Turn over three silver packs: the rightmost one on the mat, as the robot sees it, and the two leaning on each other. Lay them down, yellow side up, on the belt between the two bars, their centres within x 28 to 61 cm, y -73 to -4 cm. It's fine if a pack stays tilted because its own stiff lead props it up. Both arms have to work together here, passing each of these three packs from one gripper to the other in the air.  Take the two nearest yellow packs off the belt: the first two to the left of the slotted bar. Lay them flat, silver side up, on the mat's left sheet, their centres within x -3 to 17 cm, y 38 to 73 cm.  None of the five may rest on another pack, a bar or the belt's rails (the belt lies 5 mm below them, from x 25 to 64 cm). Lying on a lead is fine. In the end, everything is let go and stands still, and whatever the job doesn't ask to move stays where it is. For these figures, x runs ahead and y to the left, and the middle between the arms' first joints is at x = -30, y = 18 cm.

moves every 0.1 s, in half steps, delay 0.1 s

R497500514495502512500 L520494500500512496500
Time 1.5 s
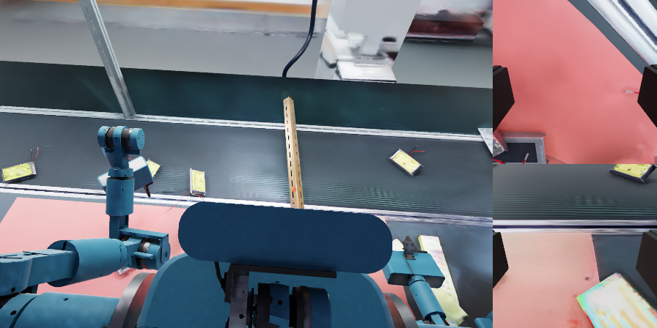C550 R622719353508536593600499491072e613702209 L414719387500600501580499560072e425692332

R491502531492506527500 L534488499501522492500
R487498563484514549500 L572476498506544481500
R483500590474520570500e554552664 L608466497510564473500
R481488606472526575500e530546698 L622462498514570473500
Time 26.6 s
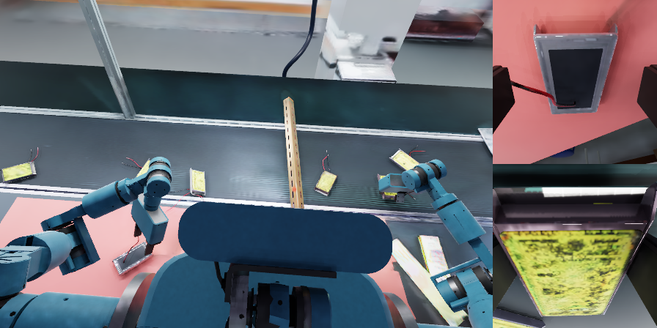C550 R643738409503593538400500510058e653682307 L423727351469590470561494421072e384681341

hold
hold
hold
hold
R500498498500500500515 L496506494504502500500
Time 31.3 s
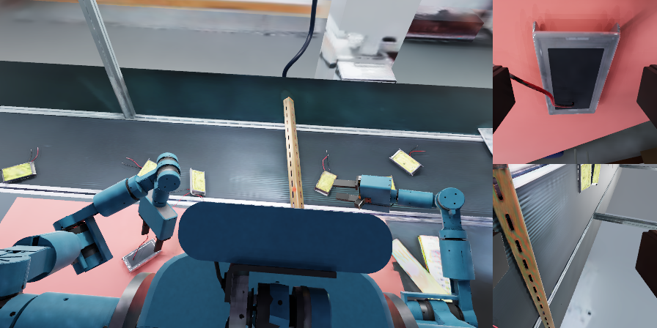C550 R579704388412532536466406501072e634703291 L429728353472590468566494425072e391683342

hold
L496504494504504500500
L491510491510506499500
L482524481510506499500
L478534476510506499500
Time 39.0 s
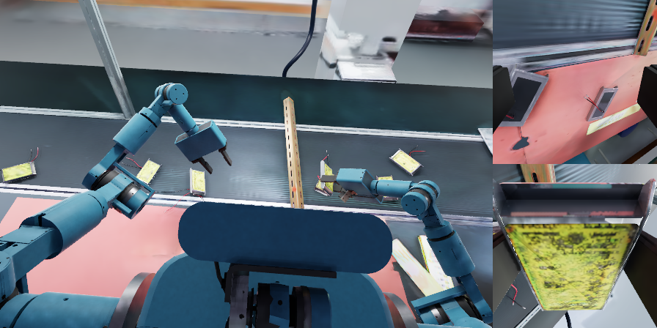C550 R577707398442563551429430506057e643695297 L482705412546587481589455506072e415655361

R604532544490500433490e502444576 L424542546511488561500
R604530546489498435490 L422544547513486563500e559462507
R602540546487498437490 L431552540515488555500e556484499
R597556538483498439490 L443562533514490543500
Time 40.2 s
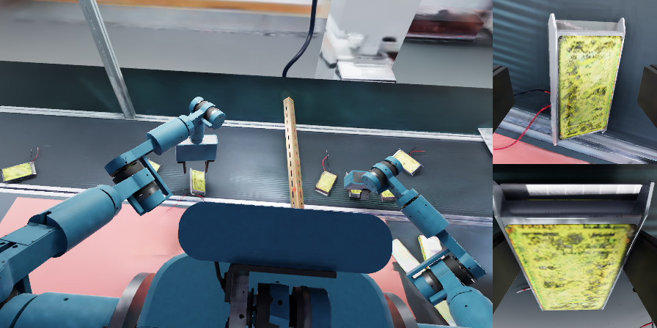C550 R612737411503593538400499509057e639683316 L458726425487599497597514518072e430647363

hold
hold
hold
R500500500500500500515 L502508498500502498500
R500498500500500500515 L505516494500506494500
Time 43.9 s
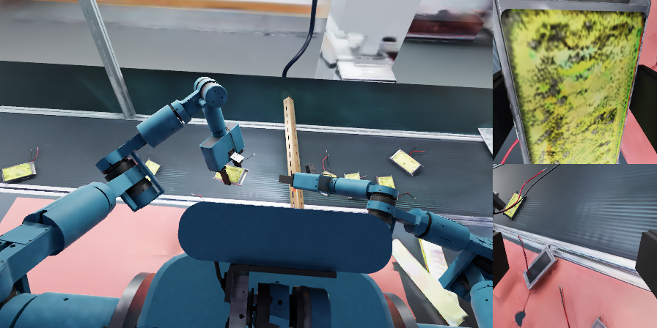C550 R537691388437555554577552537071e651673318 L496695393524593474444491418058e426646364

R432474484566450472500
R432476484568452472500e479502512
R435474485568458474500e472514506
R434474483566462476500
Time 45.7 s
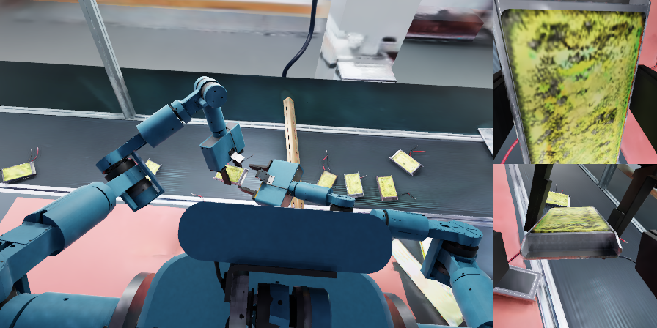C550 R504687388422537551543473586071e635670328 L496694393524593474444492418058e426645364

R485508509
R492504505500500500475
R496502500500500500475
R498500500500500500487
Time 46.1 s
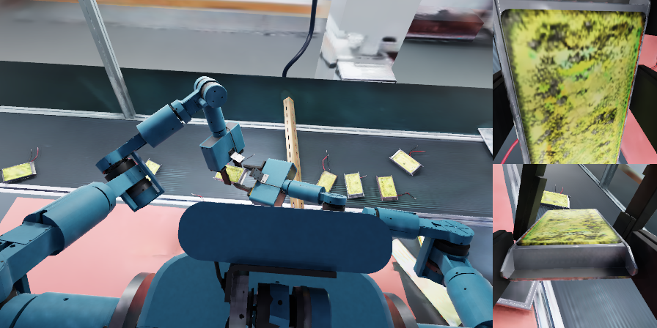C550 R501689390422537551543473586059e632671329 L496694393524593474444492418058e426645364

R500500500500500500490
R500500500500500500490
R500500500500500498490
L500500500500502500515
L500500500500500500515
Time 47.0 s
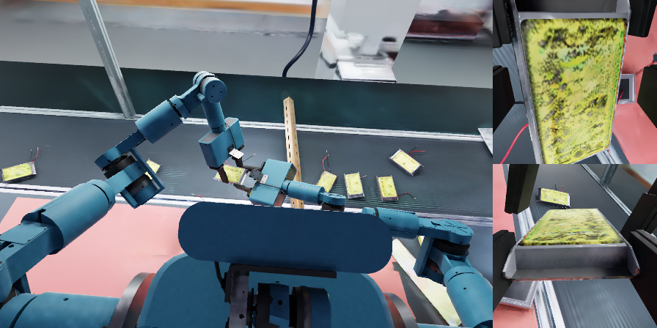C550 R500689390422537551544474586058e631672329 L495689394526594476444494417072e424644365

R500498500456522530490 L471436488530486475500
R500500500437530541490 L474446480534484473500e426572474
R498502498429532544490 L478466482525488482500e456556478
R498502496428534546490 L489478487515494487500
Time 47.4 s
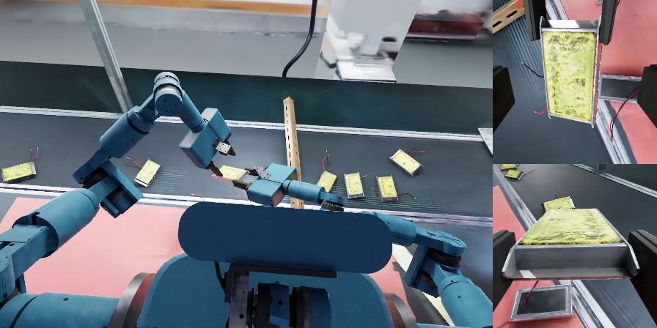C550 R501689390422537551560519578058e627679324 L490676391543590500455521413072e409654362

R498500496428534548490e450566448 L494494497505496494500
R498500498428534548490e441562447
R496498498426536548490
R496500496426534548490
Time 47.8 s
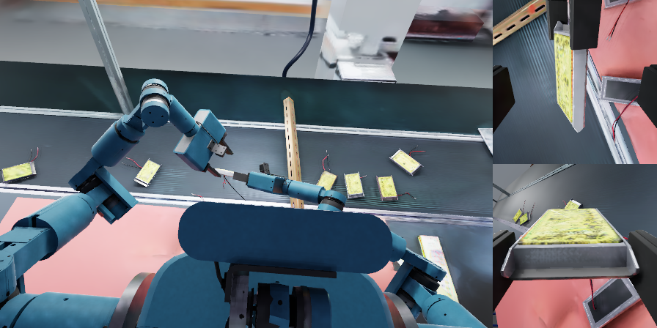C550 R501690391423538551558575532058e617692313 L489674390547588505457527414072e405657361

R496498496428534548490
R498500498428534546490
R496498498426534548490
R496498498426534548490
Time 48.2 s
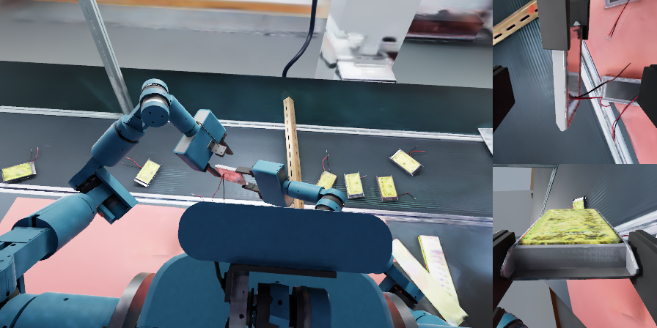C550 R501690390423538551526592469058e603700304 L489674390547588505457527414072e405657361

R496498496428534548490
R496498496428534548490e454508474
R496498496432532546490e467502485
R500498500433532542490
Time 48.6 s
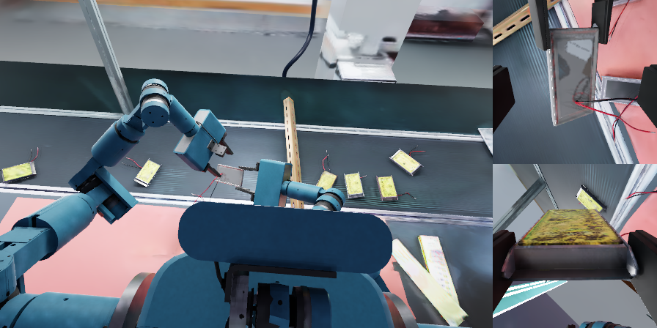C550 R501690390422538550480560423058e590703296 L489674390547588505457527414072e405657361

R498498500452522530490
R496496498473512518490e502500502
R498498498487506509490e519500506
hold
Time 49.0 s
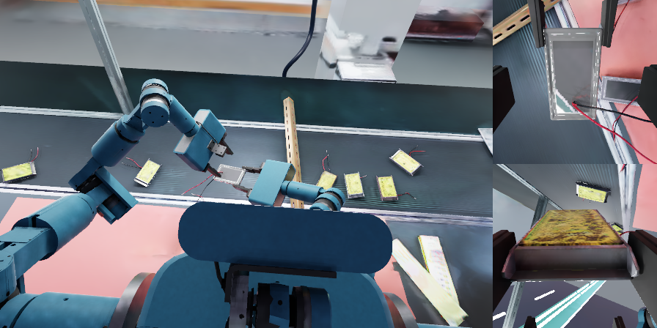C550 R500690390422538550458527414058e584703294 L489674390547588505457527414072e405657361

hold
hold
L504508502
L506516503
L511532507500502498500
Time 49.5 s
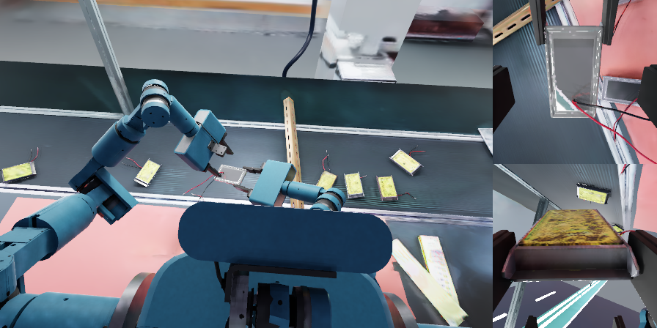C550 R501690390423538550457527414058e585703294 L489675390547588505458527413072e406658360

L515548509
L517556509498502498500
L519558508
L517552509
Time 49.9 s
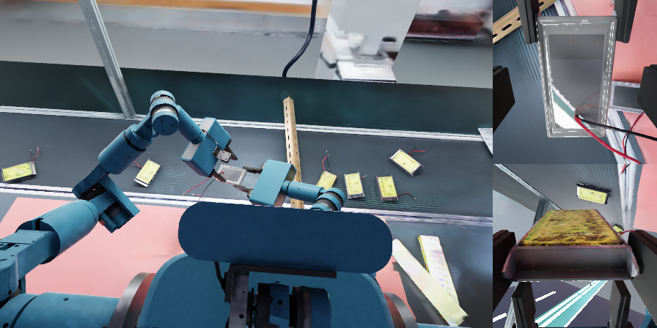C550 R501690390423538550457527414058e585703294 L493685393548587504457528414072e406664358

L514544505
L508530503
L506518501
L504508500500500498475
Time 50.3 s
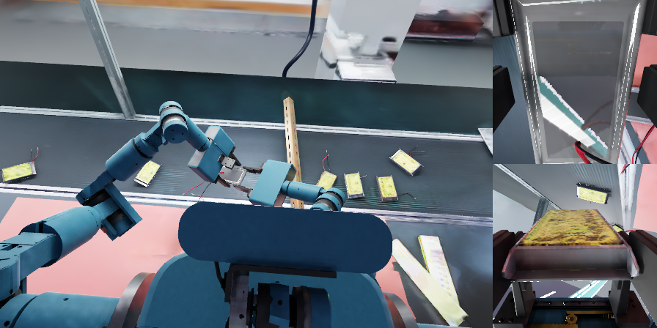C550 R501690390422538550457527414058e585703294 L495693394548587504457527414072e407668356

L500504500500500498475
L500502500500500500487
L500500500500500500490
L500500500500500500490
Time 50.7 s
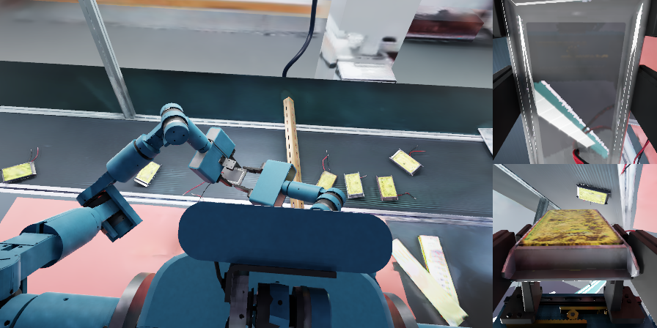C550 R501690390423538550457527414058e586703294 L496694394549587503457527414058e408668355

L500500500500500500490
R502500500500500500515
R502500500500500500515
R513494493500500500508e545502514
R525488486e563504515
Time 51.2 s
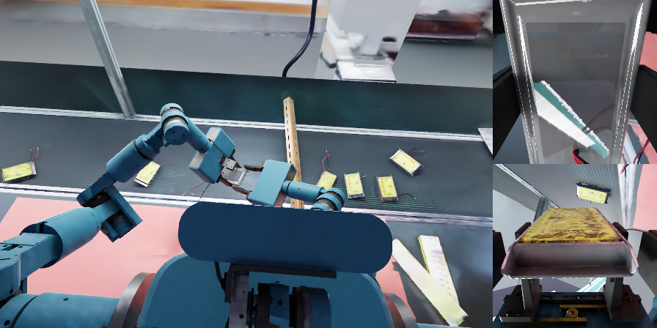C550 R501689389422538550457527414072e587703294 L496694394549587503457527414058e407669355

R548482470 L483508493499498506490
R567472460 L465516487497494510490
R554478469e558506497 L432534474493488517490
R537486481e552502504 L401548462490484525490
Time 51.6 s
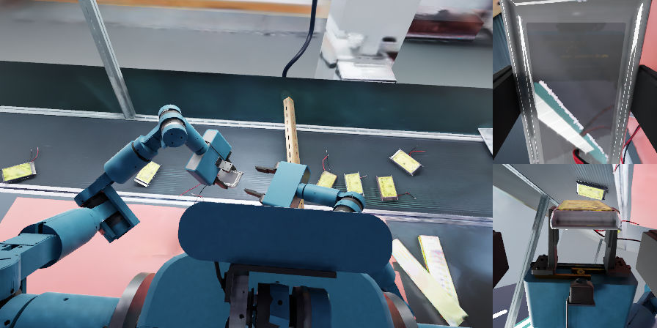C550 R511684383422537550457527414072e598704295 L490696391544590503459523412058e405669354

R517494491 L390554459490482529490
R504498498 L384556455491480531490
L384556455492480529490
Re521496506 L384556455494480529490
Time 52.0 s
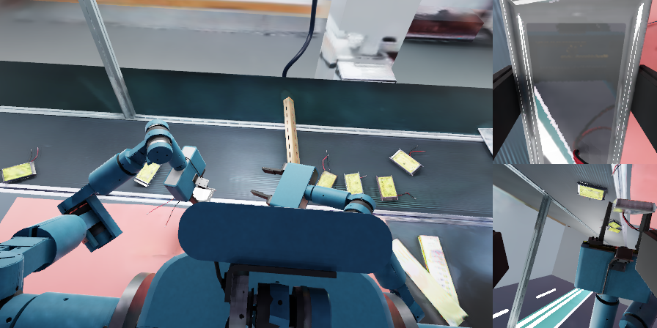C550 R514683382422538551457527414072e604704296 L466708382523597502469509405058e394674350

Re525496508 L390564455494482529490e456536459
R504502502 L396572458494482529490e462540455
L438584473497488516490
L477592488499496506490
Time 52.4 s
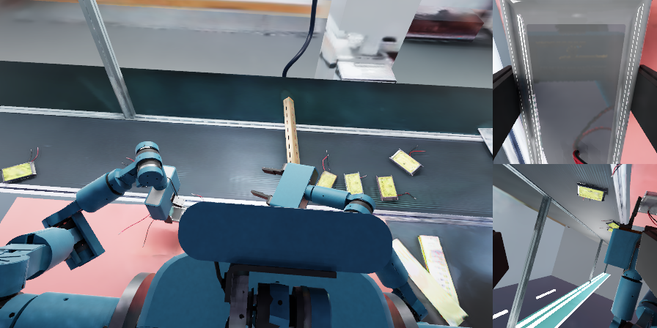C550 R514683382422538550457528414072e606704296 L444722374503600500482501402058e385680342

L489576493
L496556496
Re519496506 L500532498e508526477
Re519496506 L500516498e513522483
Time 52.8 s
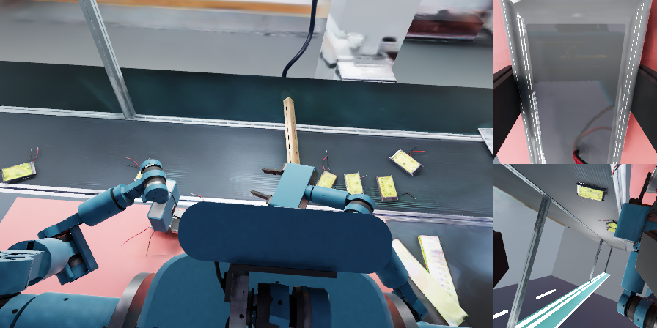C550 R514683381422538550457527414072e606704297 L441737373500600500483500402058e382686336

L504508498
hold
hold
hold
L500498500500500500515
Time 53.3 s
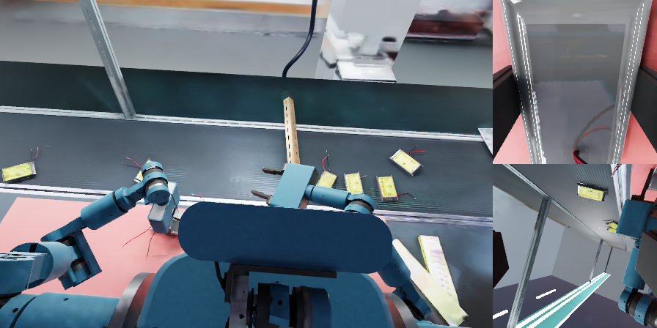C550 R514683382422538550457527414072e608703297 L442738373500600500483500402058e384688334

L500498500500500500515
L500480500500500500507
L500462500
L495426512500492498500
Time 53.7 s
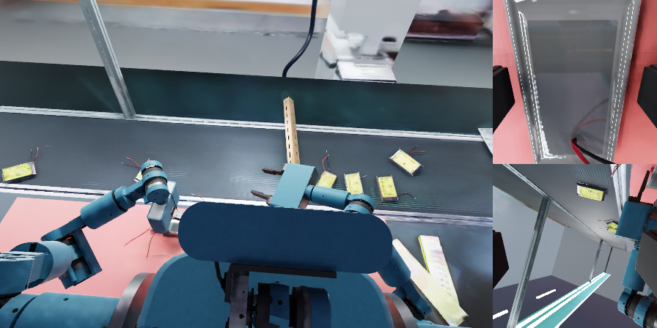C550 R514683381422538550457527414072e608703298 L441736373500600499483499402072e384687335

L490396523500486498500
L472426569502460498500e517470533
L453468606500432496500e512478523
L447484613498424494500
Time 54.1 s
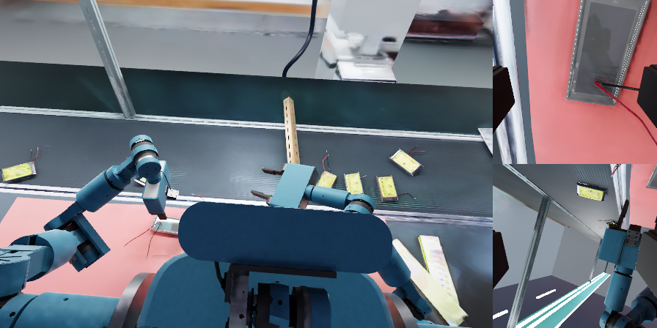C550 R514683381422538550457527414072e608703298 L437720383502600499506499400072e386681342

L443494615498424496500
L443498615496424496500
L443496617496424496500
L443496613494424499500
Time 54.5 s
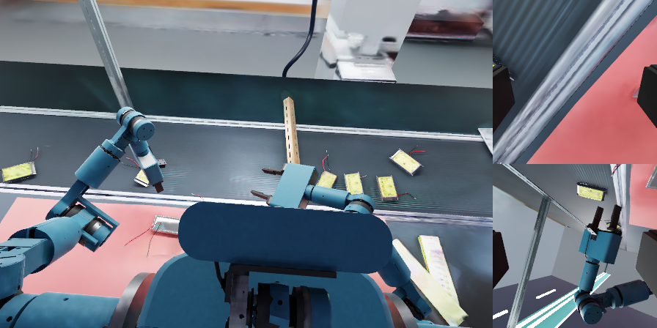C550 R514683381422538550457527414072e608703298 L424720408505600498561495421072e389673349

L443492613492424499500
L454508602494434497500
L461522592496442496500
L480532548496468498500
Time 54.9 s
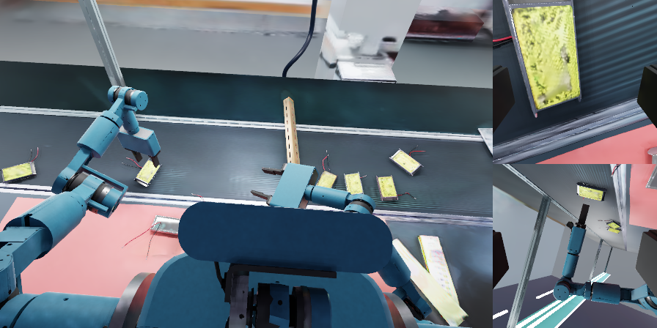C550 R514683381422538550457527414072e608703298 L413722432508600498593491465072e396657359

L499536506498494500500
L504522500
L500504498
hold
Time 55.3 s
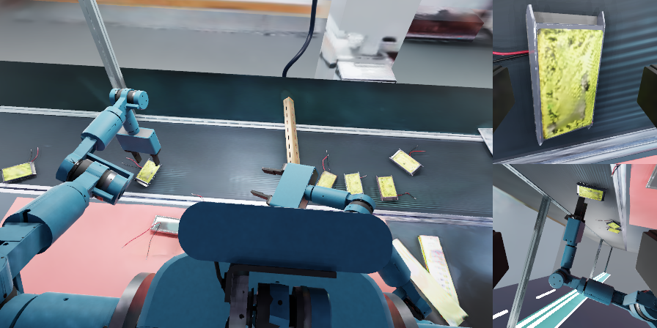C550 R514683381422538550457527414072e608703298 L412727435509600497596491473072e400650363

hold
L497504492503502508500
L495510484505504514500
L492530473506508522500
L485546463506510528500
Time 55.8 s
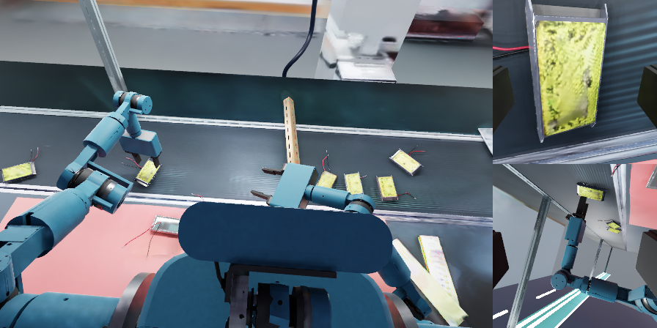C550 R514683381422538550457527414072e608703298 L411729433501600500596499471072e399657360

L490552473503506516500
L493550487
L493532493
L496514496
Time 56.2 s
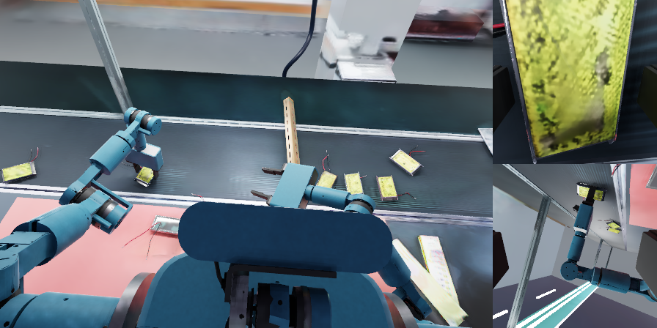C550 R514683381422538550457527414072e608703298 L409737429492600503594509467072e398667355

L500506498500500500475
L500502500500500500475
L500502500500500500487
L500500500500500500489
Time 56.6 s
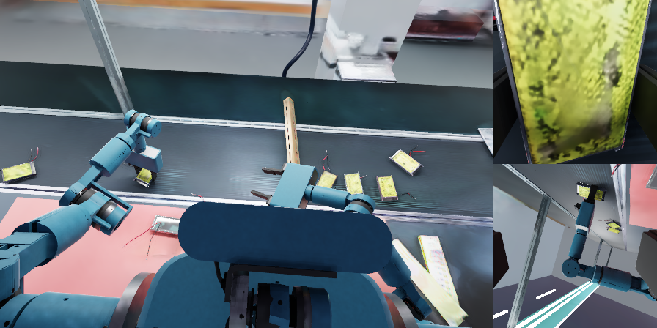C550 R514683381422538550457527414072e608703297 L408740429491600502594509468059e397668354

L500500500500500500489
L500500500500500500489
R502500500489504509500 L500480500
R504500502479508516500 L500462500
R506502503458514530500 L523436492504488498490
R508502505439520541500 L549416484506476496490
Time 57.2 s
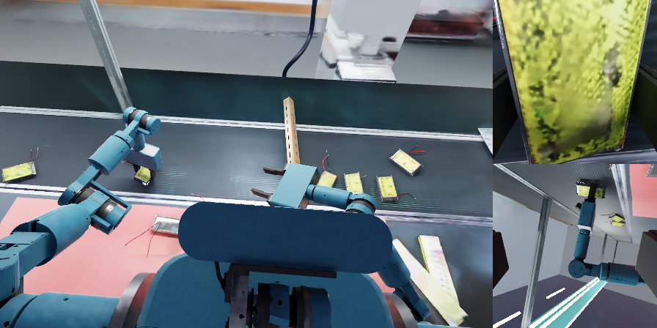C550 R515682382421536549451512413072e606704296 L409734428491600502595509469059e398668354

R511500507430524546500 L584432473507462489490
R513500507428524548500 L609454465509450485490
R511500507428522546500e488502497 L619462460507450485490
R513500509426522546500e500500504 L621462460507448485490
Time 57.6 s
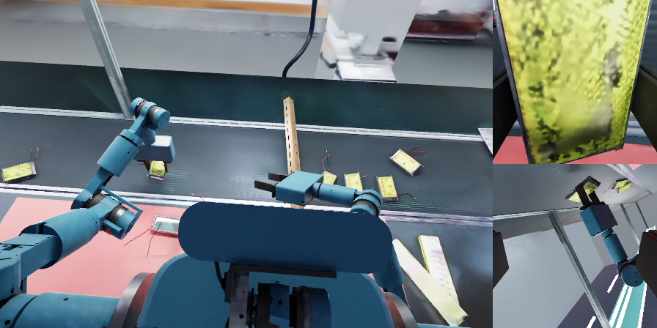C550 R517683383417533545445449435072e598706293 L428720422497600506600503502059e406672352

R515502509425520542500 L623464458505448484490
R513502509423518542500 L621462458505448484490
R511500509423518542500 L619460460503448484490
R513500509423518540500e509498509 L623460458501448482490
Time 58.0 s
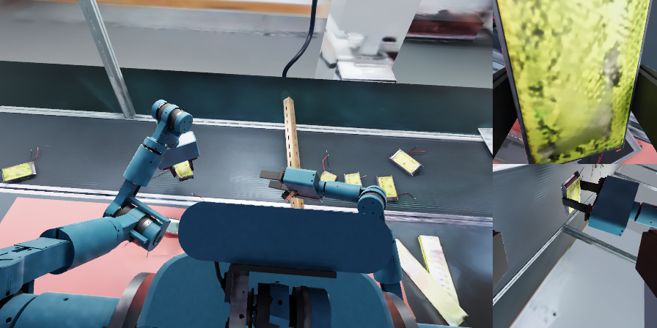C550 R520684384413529539463408488072e595705294 L453712413505599510590491543059e426677347

R515500509423516539500e523498512 L623460458501448482490
R517506509421516537500 L623460456500448480490e578498473
R513502509421516537500 L623460458498450480490e562494477
R513500507421514535500e513496513 L617460458499450482490
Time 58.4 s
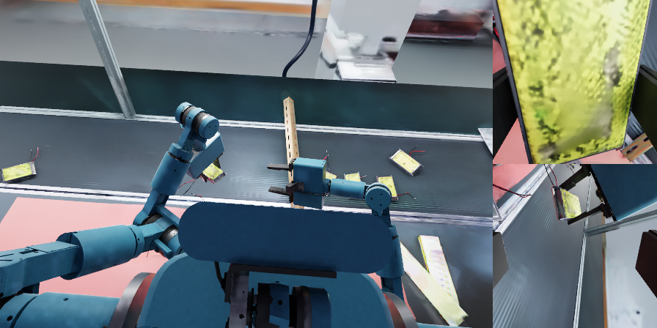C550 R523685386409525535495413549072e595705296 L479703404514598514562480576059e445677341

R515500509418512533500e528496518 L617460458496452480490
R517504509418510533500 L609462461497454482490e501482518
R513504509422510531500 L574474472497468488490e497484516
R513502507424510528500 L543484484497484492490
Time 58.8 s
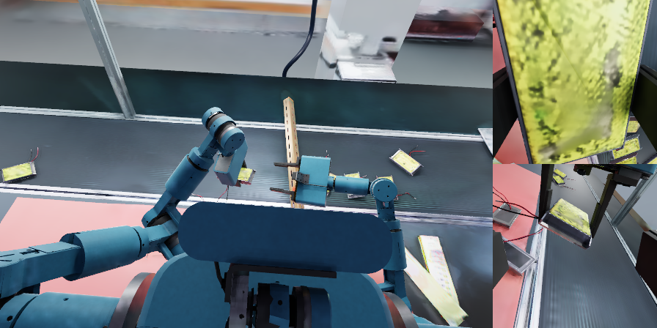C550 R526685387406520529519462590072e597704299 L502696395521596518527477594059e450674341

R508500505446506521500e531498509 L521492492500492496490
R504500506467502511500e541498509 L506498498e476492520
R506506501484502503500 Le472492520
L494498504
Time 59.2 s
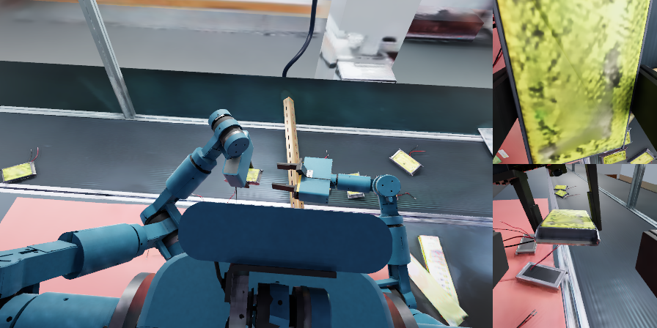C550 R528685389405518526526500597072e600703301 L507694393523596518521477595059e449673343

hold
hold
hold
hold
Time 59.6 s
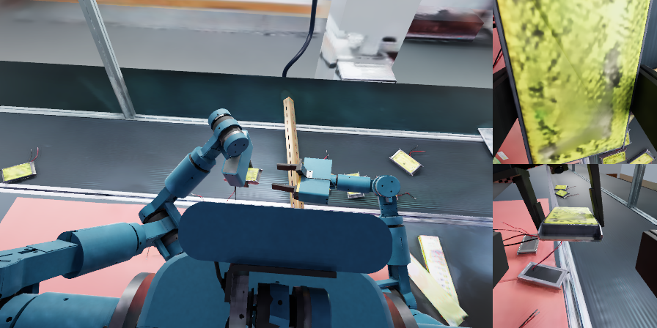C550 R528686388405518526526501597072e600703301 L506694394522596519521476595059e448672344

R490502503
R482506503
R462512507496498500500
R447516510494498502500e501494510
R447514510e507494507
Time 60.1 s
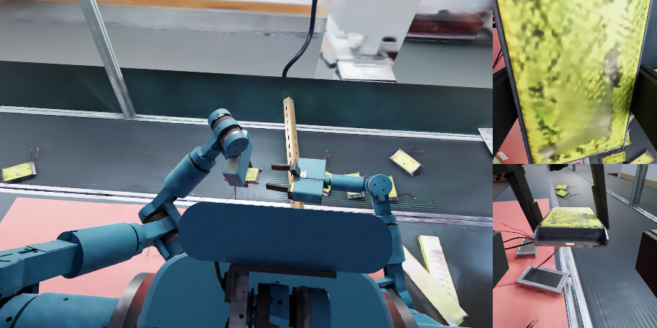C550 R521687390405517525526502597072e597702301 L506694394522596519521476595059e448672344

R452516508
R468510507
R480504504
R490502503498500500475e527496508
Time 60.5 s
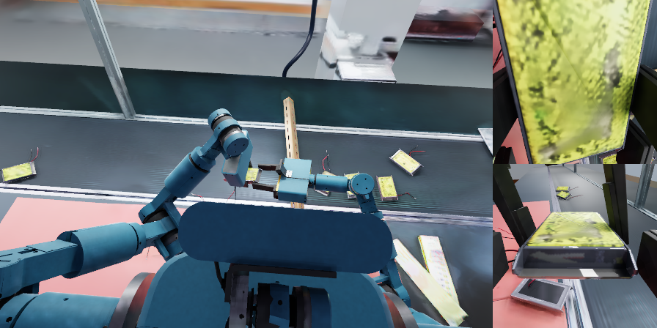C550 R513690391405517525525503597072e597701303 L506694394522596519521477595059e448672344

R496500500498500500475e539498509
R500504498500500498486
R500502500500500498490
R500502500500500500490
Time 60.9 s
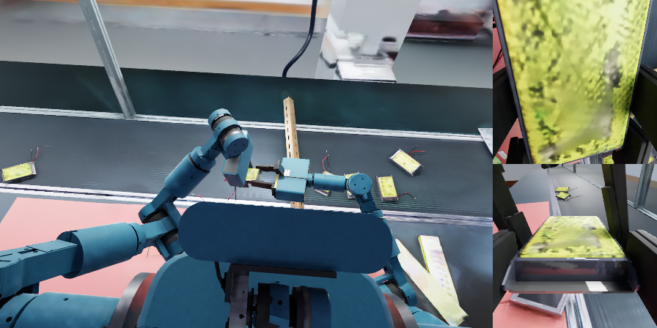C550 R511689392405517525526504597058e600701304 L507694394523596518521477595059e448672344

R502502500502500500490
hold
hold
L500500500500500500514
L500500500500500500514
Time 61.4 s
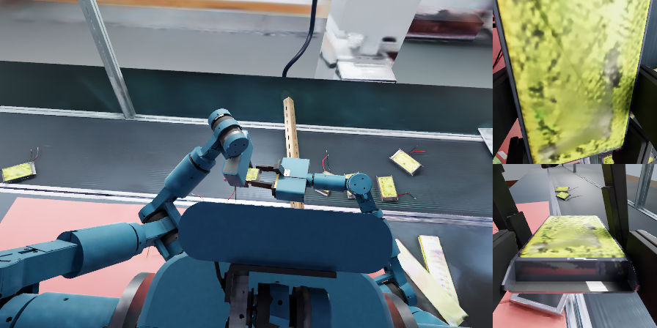C550 R512689392405517525526503597058e601701304 L507694394523596518521477595062e447672344

L496486496500500500507e474484524
Re525496506 L494474495e469476533
R498498500512498497490e531496507 L482450499492502503500
R502502500525496492490 L478428500484502505500
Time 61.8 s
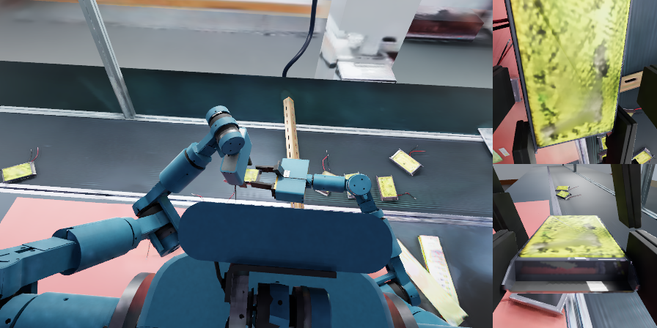C550 R511690392405517524525503597058e603701304 L505691393523596519521477595072e444670348

R500500500553490488490 L475424512476502506500e494400553
R498500500577486482490 L475434516467506509500e485382557
R500500500585486479490 L475448518475502508500
R500500500587484479490 L489464511486500503500
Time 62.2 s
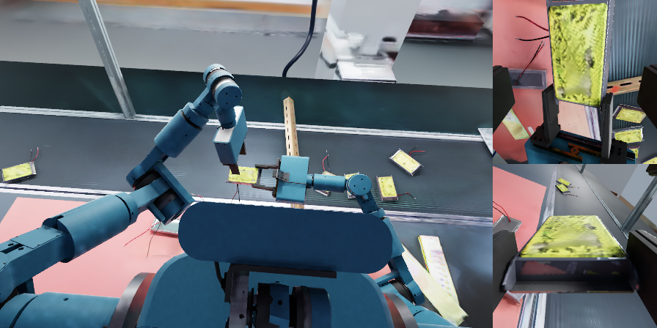C550 R512690392405517525514454588058e605700305 L500676394517598497525499597072e443649358

R500500500586484477490 L496484504494502500500
R500498500586486477490 L498496502e475480514
R500500500587484479490 Le469482517
R500500500589484479490 L494500502
